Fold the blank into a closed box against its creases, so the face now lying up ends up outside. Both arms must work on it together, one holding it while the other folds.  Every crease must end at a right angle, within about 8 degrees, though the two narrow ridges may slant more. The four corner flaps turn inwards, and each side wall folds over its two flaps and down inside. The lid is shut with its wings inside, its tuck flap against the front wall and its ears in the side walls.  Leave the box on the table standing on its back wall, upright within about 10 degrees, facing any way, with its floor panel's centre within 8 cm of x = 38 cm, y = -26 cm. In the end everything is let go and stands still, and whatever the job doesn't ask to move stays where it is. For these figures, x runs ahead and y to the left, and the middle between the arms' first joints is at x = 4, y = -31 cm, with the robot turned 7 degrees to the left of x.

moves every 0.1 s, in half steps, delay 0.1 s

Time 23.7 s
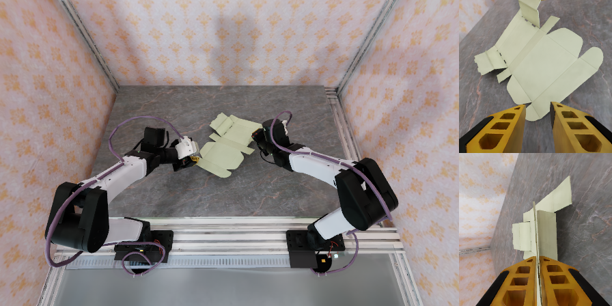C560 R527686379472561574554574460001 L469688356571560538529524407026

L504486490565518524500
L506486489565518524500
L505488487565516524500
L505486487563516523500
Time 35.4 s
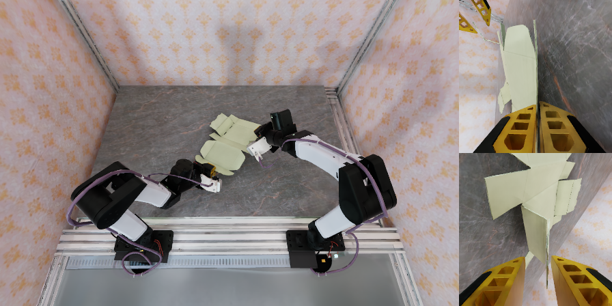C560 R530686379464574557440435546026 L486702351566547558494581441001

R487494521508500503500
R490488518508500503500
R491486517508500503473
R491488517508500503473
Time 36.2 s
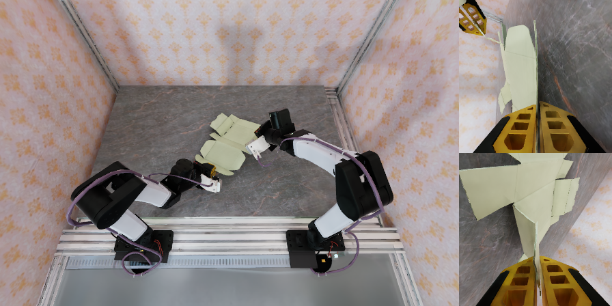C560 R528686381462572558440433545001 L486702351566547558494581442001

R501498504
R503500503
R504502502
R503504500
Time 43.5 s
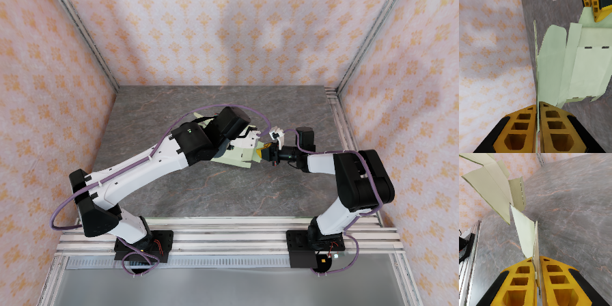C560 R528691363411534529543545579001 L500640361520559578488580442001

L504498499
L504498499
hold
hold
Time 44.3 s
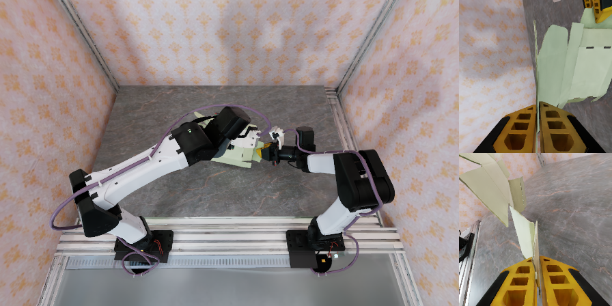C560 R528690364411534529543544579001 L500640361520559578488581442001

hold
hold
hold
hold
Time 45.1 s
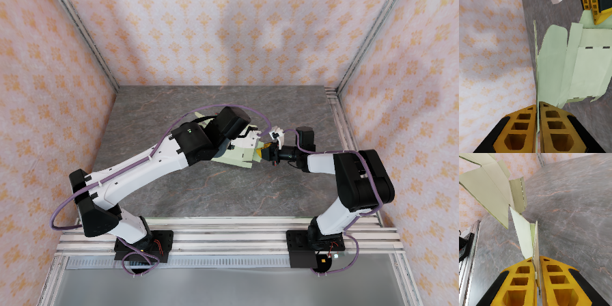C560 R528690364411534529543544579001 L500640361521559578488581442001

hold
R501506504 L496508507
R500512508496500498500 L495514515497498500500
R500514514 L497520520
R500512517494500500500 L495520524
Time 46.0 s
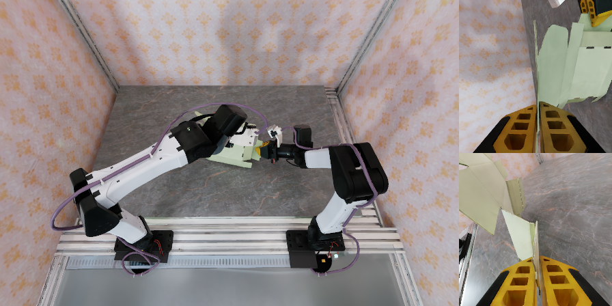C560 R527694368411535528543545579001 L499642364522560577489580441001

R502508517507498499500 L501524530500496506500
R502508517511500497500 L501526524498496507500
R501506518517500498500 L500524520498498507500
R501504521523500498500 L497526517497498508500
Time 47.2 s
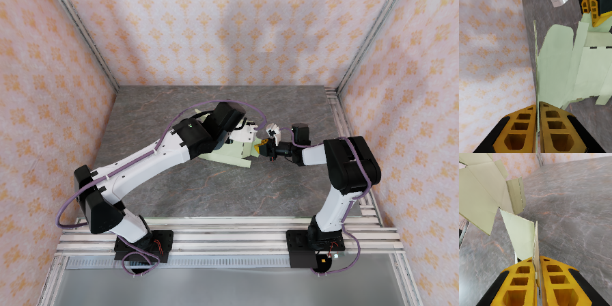C560 R527696372411534530542536583001 L499644369521560577489580441001

R501496504 L497516500497498506500
R500494503 L497512497497500506500
R500494503 L497508497
R500496500 L499506496
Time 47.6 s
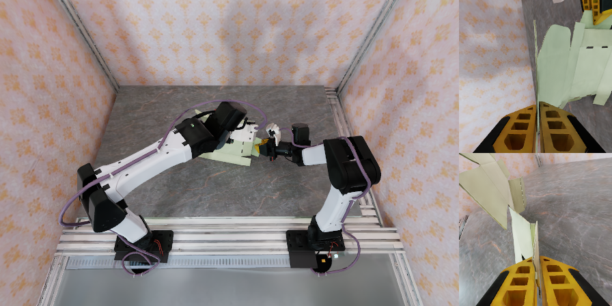C560 R527696373411535531543534584001 L499645369520560577489580441001

R500496500 L499506496
R500496500 L499506496
L499506496
L499504496
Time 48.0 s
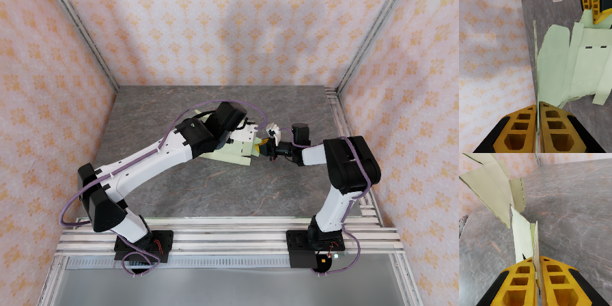C560 R527696373411535531543534584001 L499646369519560577489580441001

L497504497
L497502497
hold
hold
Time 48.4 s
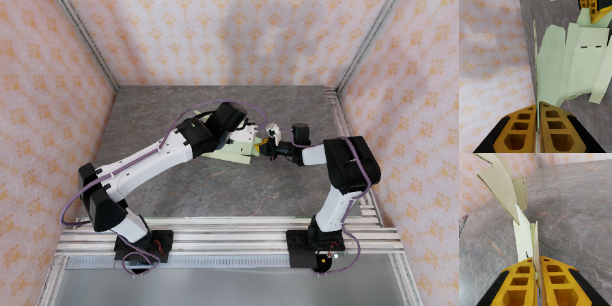C560 R527696373411534531543534584001 L499646369519561577489579440001

hold
hold
hold
hold
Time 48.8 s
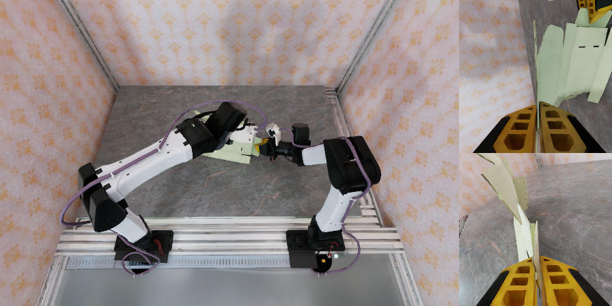C560 R527696373411534531543534584001 L499647369519562576488579439001

L500496500
L500496500
R499502499511500497500 L493502487504500499500
R497504497523500495500 L489508474507498499500
R497508497534502492500 L482512464509498497500
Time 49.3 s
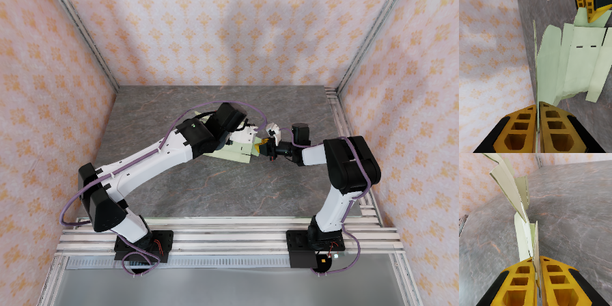C560 R527696373412534532543531585001 L498649368519562576487578439001

R496512496540502490500 L480504461511496495500
R493512496538502491500 L478496468516492493500
R493512498534500492500 L481490477517488492500
R496516498528502492500 L486486486517488492500
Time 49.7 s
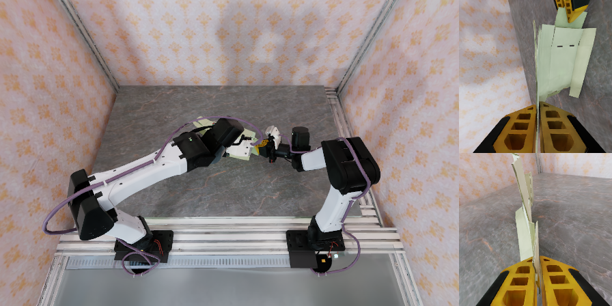C560 R527696372413531538544516588001 L497654361520563575484578439001

R499522499517502495500 L489478497516488490500
R499530493511502495500 L487476498516488488500
R499536490506502494500 L487474498516486488500
R500538489506502494500 L487476495516486488500
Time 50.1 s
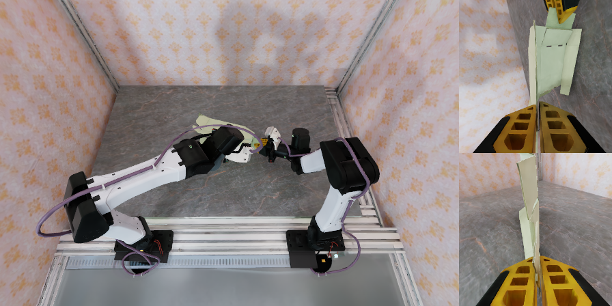C560 R526694373413527541544504590001 L496656358519562576483579441001

R499538490504504496500 L487476495516486488500
R499540490504504496500 L486476494517486486500
R500540492502504496500 L487474498514486486500
R502536493499504496500 L489468503514486486500
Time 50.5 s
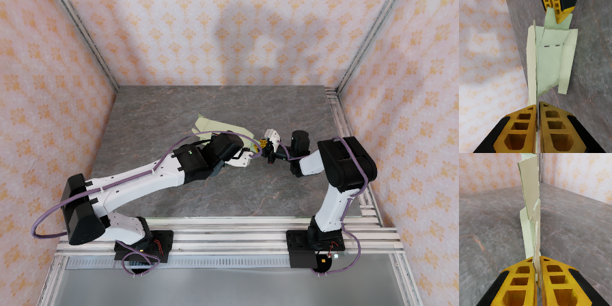C560 R526695372413525542543498590001 L496658355519561577482580442001

R503534494496504496500 L491466508513486485500
R503536492493504496500 L490466510513486485500
R503536492492504497500 L490466510513488485500
R503532492492504497500 L490468510513488485500
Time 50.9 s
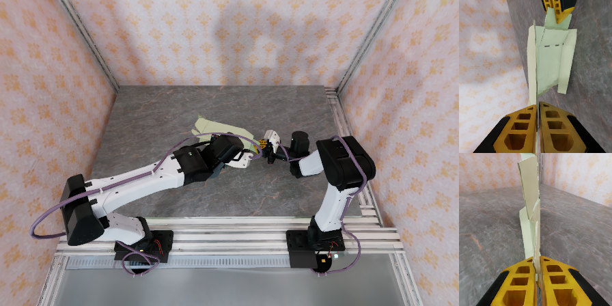C560 R526696372413525543543496590001 L495657355519560578483580443001

R502522496494504497500 L491472508510488487500
R501508499 L496480507507492490500
L497488506503494494500
L498492504
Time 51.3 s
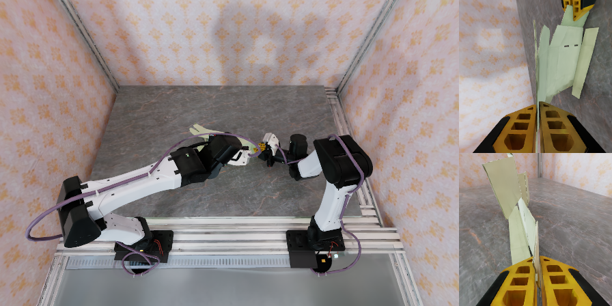C560 R526699371415528544545498589001 L494654356518555581488583446001

L499494501
L500494500
L500496500
L500496500
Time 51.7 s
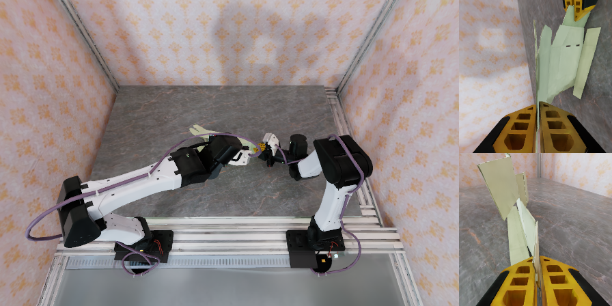C560 R526699371415528544545497589001 L495654356518555582489584446001

L500496500
L500496500
L500496500
L500496500
L501496501
L501496501
L500496500
L501496501
L501496501
L501496501
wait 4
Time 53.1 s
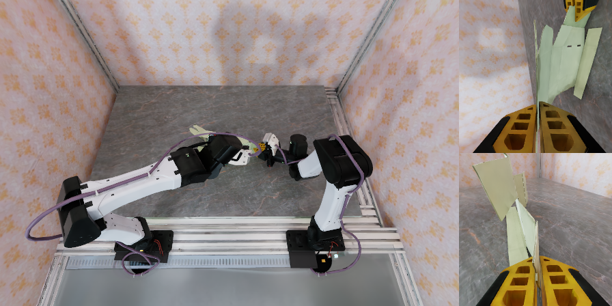C560 R526699371415528544545497589001 L495654356518555582489584446001

hold
R496494501487502504500 L497494508
R493488501474504505500 L495488515496500498500
R491484503462506506500 L492484521
R491480505453510506500 L492484524493500498500
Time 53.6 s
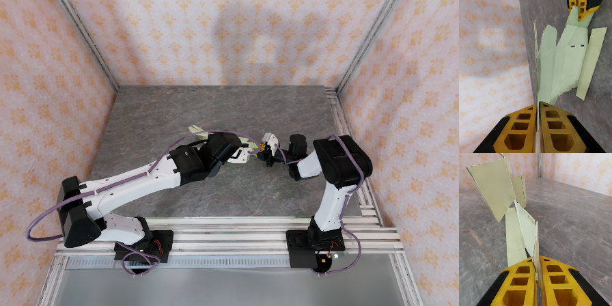C560 R524699371414529542545503589001 L494651357518555581491583445001

R496478507449512507500 L495490524493502501500
R497480506448514506500 L497496523490502501500
R500486497445516503500 L502502517489504503500
R502490490442516503500 L504508513486504505500
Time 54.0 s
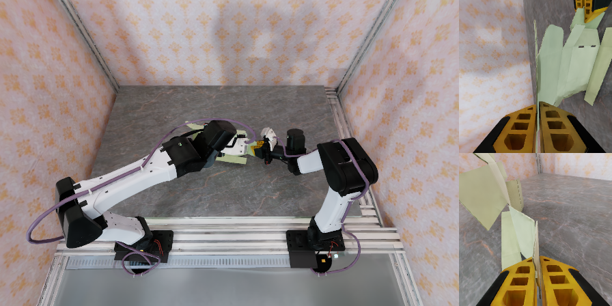C560 R522696371414533538546518587001 L491647360518557580494582443001

R502492484442518500500 L505510509484504507500
R502492484443518499500 L504514507483504505500
R502490484442518497500 L503518506481502507500
R505490485444518496500 L501522504481502507500
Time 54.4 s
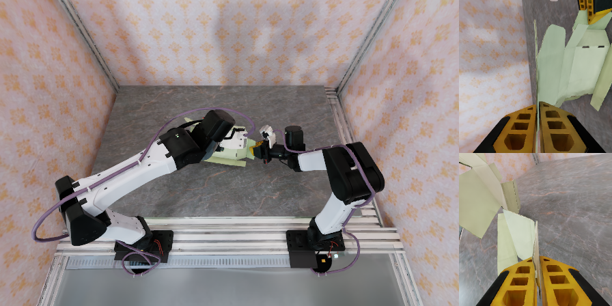C560 R521694368414539533548538579001 L491645362519560578494579440001

R506492483442518495500 L504524504479502507500
R505492479444518493500 L503528503479502507500
R505494476444516490500 L503530500479502507500
R506494475444516490500 L500536497479502507500
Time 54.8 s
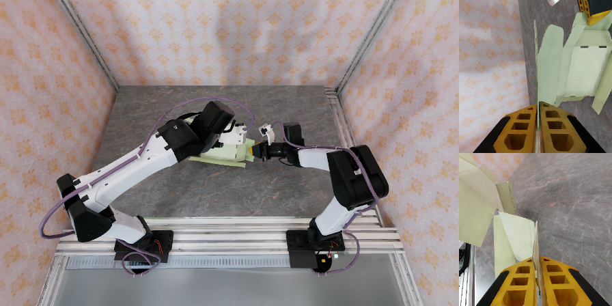C560 R520693366416547528552554566001 L490643363518565574495576435001

R508494473444516488500 L500542494477502505500
R511496471445514486500 L500546492477500505500
R511496468445512483500 L500548492477500505500
R511496468447512482500 L502548490477500505500
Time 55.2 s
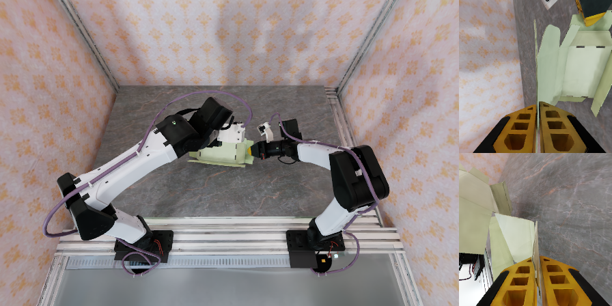C560 R519693364419556519557566549001 L489645362518570569498571429001

R509496466445510480500 L502550490477498505500
R509500463444510482500 L502552487476498504500
R508506462442508480500 L503554486476498504500
R508512459442508480500 L505556485474498505500
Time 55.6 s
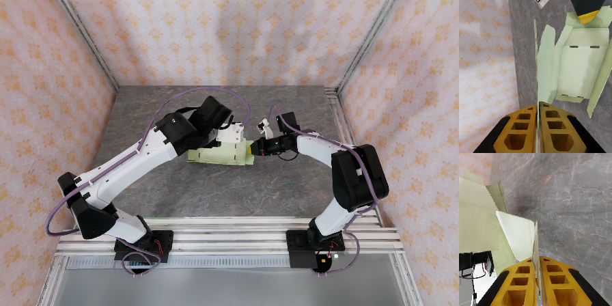C560 R519691362423563511562570536001 L488646361517573566500567426001

R509512463451506483500 L507552487477500505500
R512508469463506488500 L507546490480502505500
R512504475473504490500 L507542490484504507500
R509502480480504491500 L507540493487504507500
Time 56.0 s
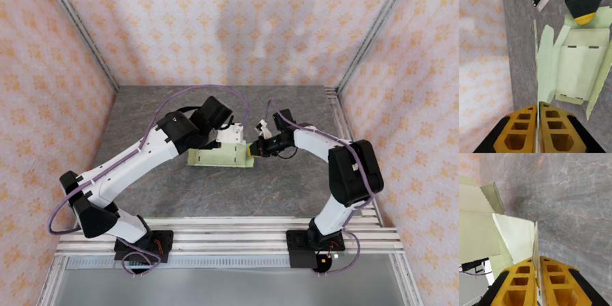C560 R519692359426567502565571525001 L488648360517576563502564423001

R507500485483504494500 L506538494487504507500
R507502487485504493500 L506538494487504507500
R507500487486502494500 L506536494490504507500
R503500489490502496500 L506526494491504505500
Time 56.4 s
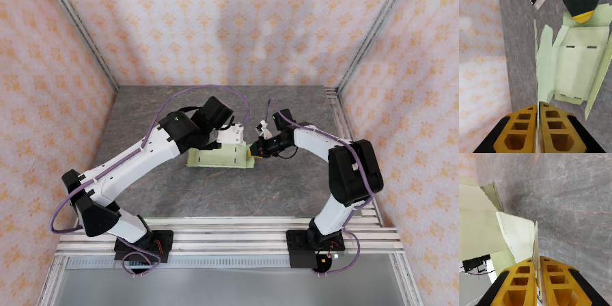C560 R520692359427569500567571521001 L488650360516578561501561421001

R503500489493500498500 L503516494494504503500
R503502492 L503512494
R500500494 L502508496
L500506497
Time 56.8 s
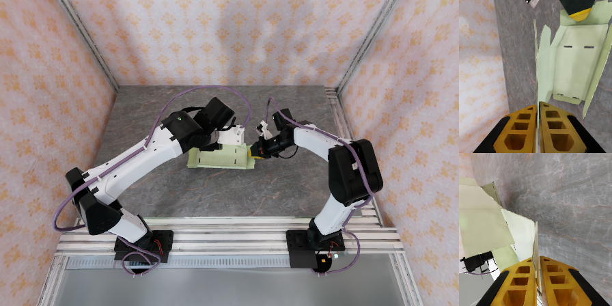C560 R520692358428570498568571518001 L488652360516579559501560420001

L500506497
L500506497
L500506497
L500506497
hold
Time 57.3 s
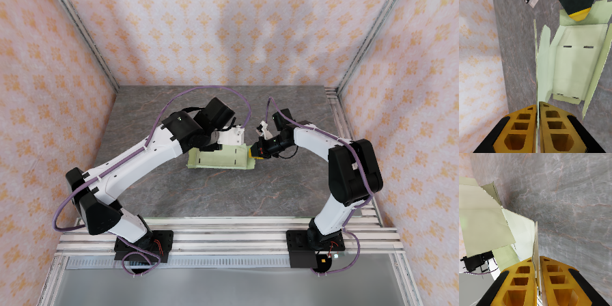C560 R520692357428570498569571517001 L488653360516580558501559419001

hold
hold
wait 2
R506508497494498497500 L506510500496500501500
R510518493487498493500 L510520499490498501500
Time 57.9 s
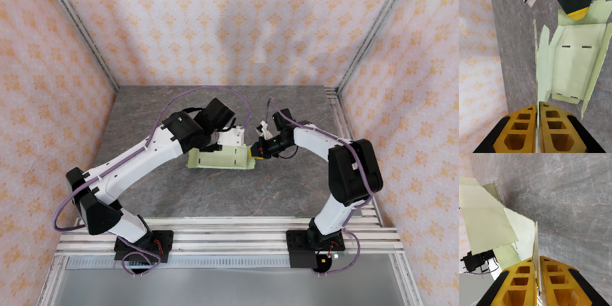C560 R520692357428570498569571517001 L488653360515580558500558419001

R513526490480498488500 L514530497483496500500
R517532486476496487500 L516532496482496498500
R522534485476496484500 L517526495482496495500
R524534485476494481500 L517518495482494493500
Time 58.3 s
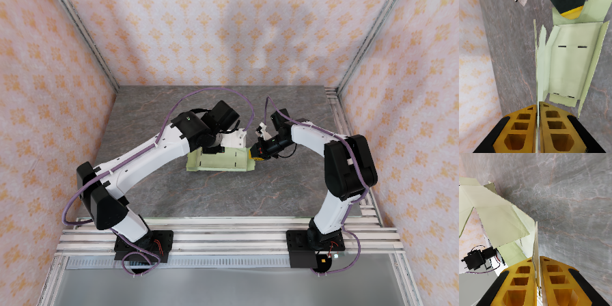C560 R521695357431571491571570511001 L490660359513584552500552415001

R527536482478494483500 L518518496482494493500
R527538482478492483500 L520520498482494493500
R524530482483494486500 L517510498487496493500
R523526483488494487500 L514506497489496494500
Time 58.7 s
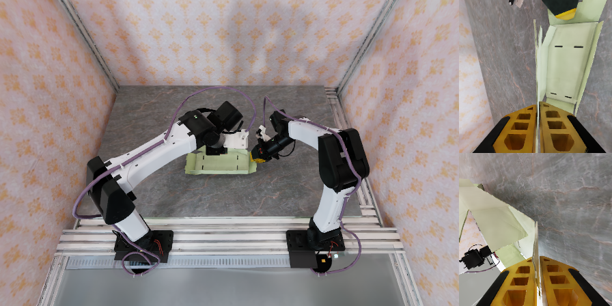C560 R523700356435574482574567504001 L491665359512589545502545411001

R522524485490494487500 L516502499490496493500
R521526488490494487500 L516504499492496494500
R520522489492494489500 L514502500494496494500
R520522489493494490500 L514500500494496494500
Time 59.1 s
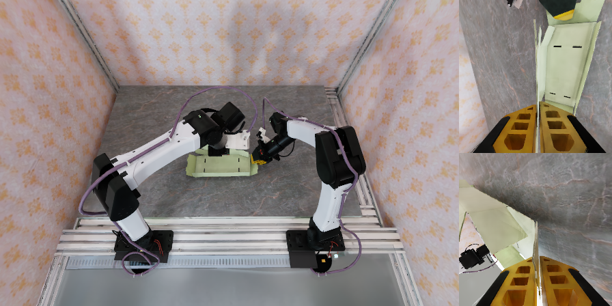C560 R524703355437575478576565502001 L493668358512590541504541409001

R520520489493494490500 L514500500494496494500
R521522491492494489500 L516504502492496494500
R523524489490496490500 L516504502492496494500
R520520489492496491500 L513498502494498494500
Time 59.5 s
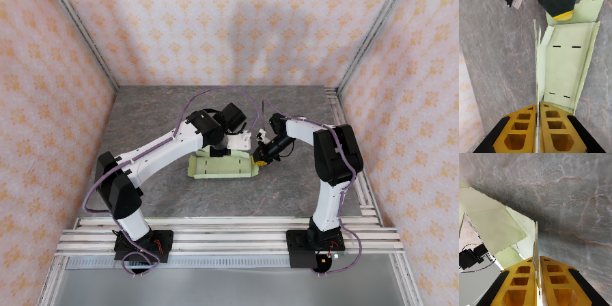C560 R526705354439576476578563502001 L494671358511592538505538408001

R517514489495496491500 L510492502497498494500
R514510489495496491500 L508488503497498494500
R513510490496496493500 L508488503499496496500
R513508490496496493500 L508488503
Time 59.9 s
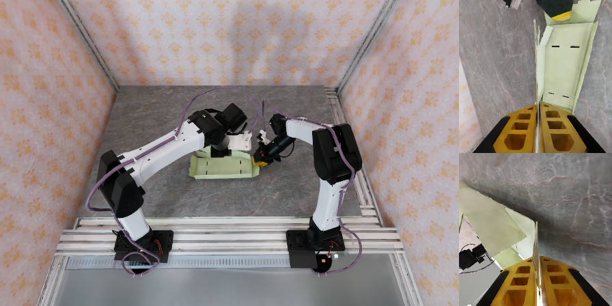C560 R526706354439576475578563501001 L494672358512592537505537407001

R513508490496496493500 L507488502
R511508492496496493500 L506490503
R507506493 L504492502
R504504496 L503496500
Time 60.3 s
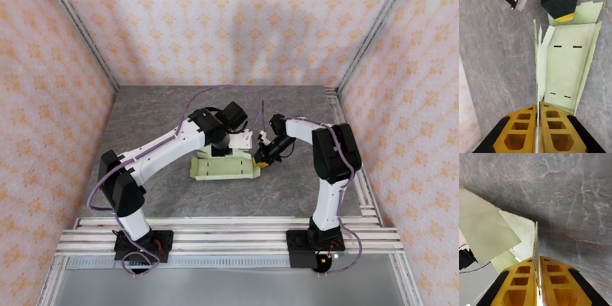C560 R527707354442577473580560501001 L495670359513592537507536407001

hold
hold
hold
hold
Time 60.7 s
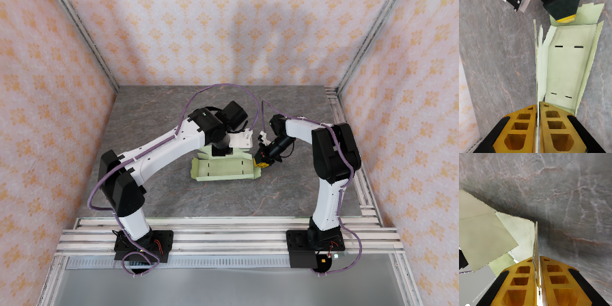C560 R528707353443577472580560502001 L495670358513592537507536407001

L500500500500502500528
L500500500500502500528
L500500500500502500518
hold
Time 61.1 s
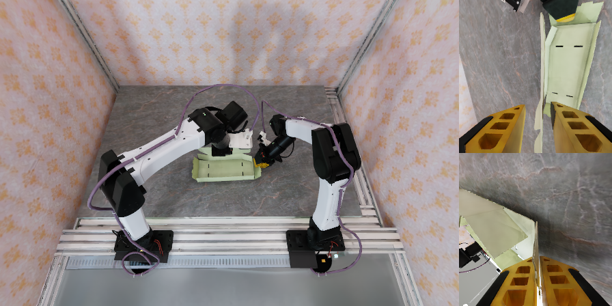C560 R528707353443578472580560503001 L495670358513592537506536407027

hold
hold
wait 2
L500506503500502486500
L500510506499508473500
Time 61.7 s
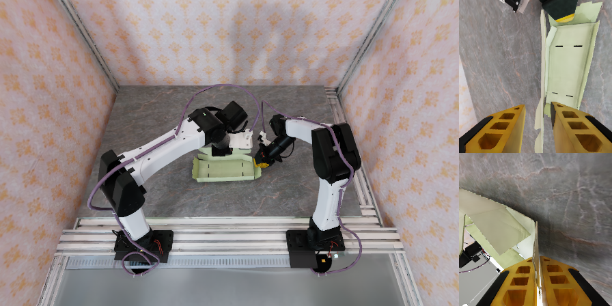C560 R528707353443578472580560503001 L495670358514592536506536407027

L500514508499512465500
L510498510504516455500
L524484513507518449500
L528482512510520449500
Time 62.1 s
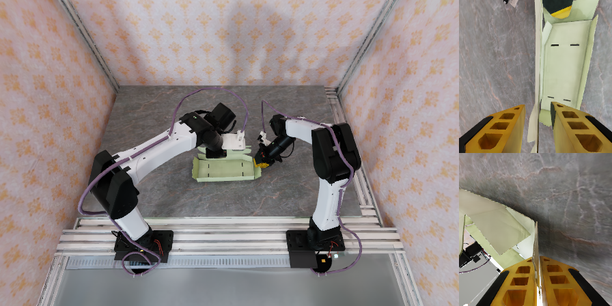C560 R528707353443578472580559502001 L492677359527592530508529405027

L529480511509516461500
L528482509508512470500
L527482508505510479500
L521490508503506486500
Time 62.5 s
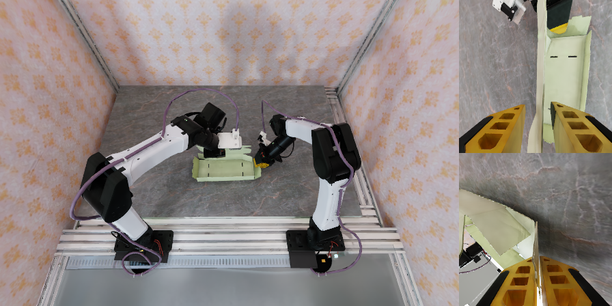C560 R528707353443578472580559502001 L495678360540587528507527404027

L513498507500504489500
L513502507500504492500
L513502507502504493500
L513502507503504494500
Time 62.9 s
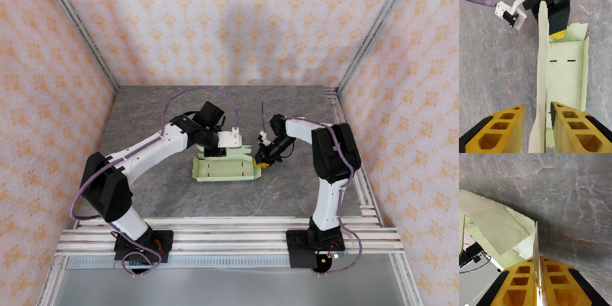C560 R528707353443578472580559502001 L495678360542587526506526404027

L513498507503502494472
L513496507504502493472
L513498507504502493491
L511498506503502494500
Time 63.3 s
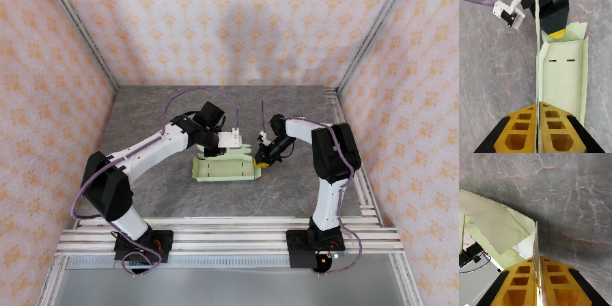C560 R528707353443578472580559502001 L495678360542587526506526404000

L511498506503500494500
L511498506503500494500
L511498506503502494500
L510498504503502494500
L511498503
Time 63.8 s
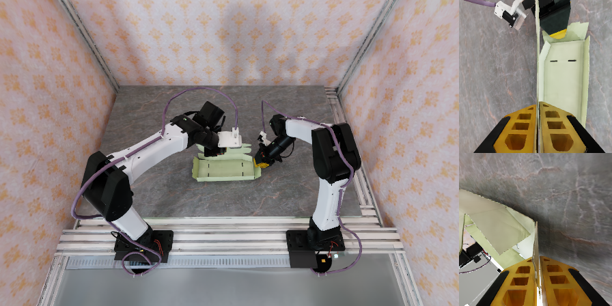C560 R528707353443578472580559502001 L495678361543586527506527404000

L508498500
L507498499
L503500497
L497502494
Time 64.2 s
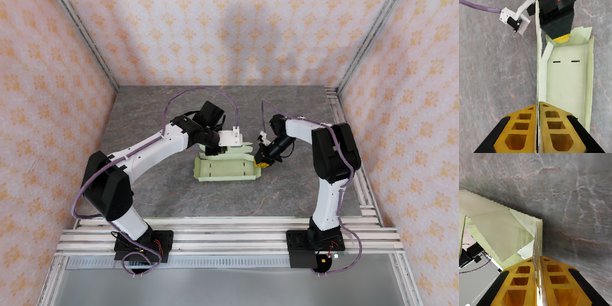C560 R528707353443577472580560501001 L496678362545585528506528404000

L499502493
L497502494
L497502494
L497502494
L497502494
L497502494
L497502494
L497502494
L496502496
L497500497
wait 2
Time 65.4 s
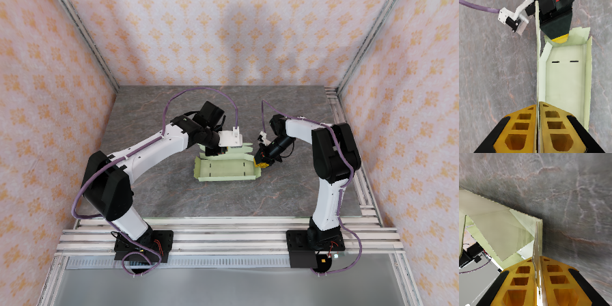C560 R528707353443577472580560501001 L496678362545585527506527404000

hold
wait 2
L497500500501498501515
L496500501501498501515
L497500503501498501511
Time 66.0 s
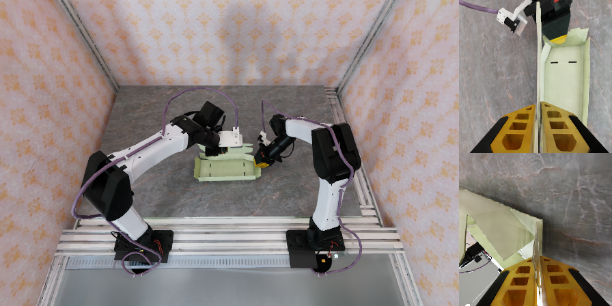C560 R528707353442577472580560501001 L497678361546585526506526404014

L494500506
L496500504
L496500504
L498506504501500507500
L501510504501500510500
L501512507501500513500
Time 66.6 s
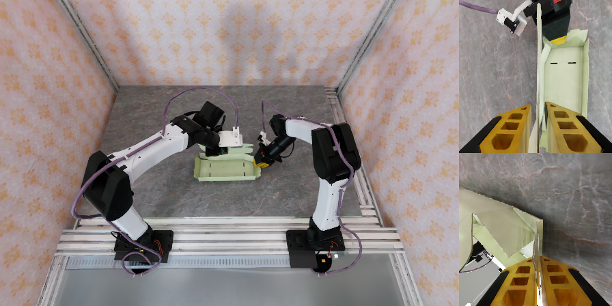C560 R528707353442577472580560501001 L497678361545585526506526404014

L505518509501500516500
L507516510501500516500
L505514509501500516500
L501508507501498513500
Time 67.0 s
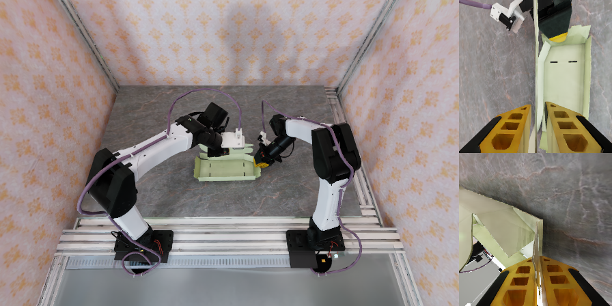C560 R528707353442577472580560501001 L498681361542587525505526404014

L498504507503498511500
L496502507503498509486
L498500507501498507486
L498500507501498507500
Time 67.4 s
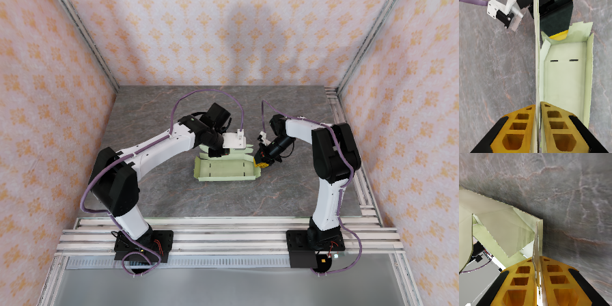C560 R528707353442577472580560501001 L498681361540588526504526404002

L498500507500500506500
L498502504
hold
L497502503
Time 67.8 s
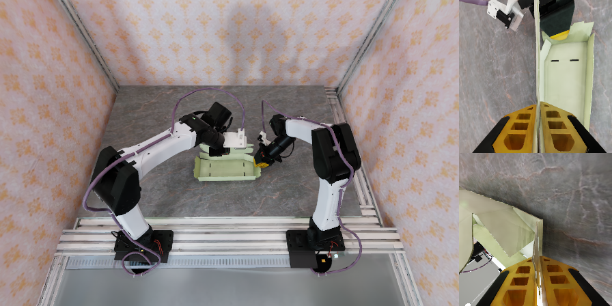C560 R528707353442577472580560501001 L498681362539589525504526404001

hold
hold
hold
hold
